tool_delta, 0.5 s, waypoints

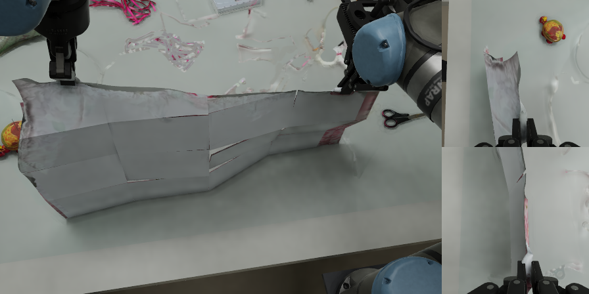R 240 602 443, -24 97 -4, -15 0 99, 9. L -237 481 374, -24 97 -4, -14 0 99, 9. Camera 856, 0 89 46, 100 0 0

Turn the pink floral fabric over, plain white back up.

R499509501499500500491 L501508500500500500492
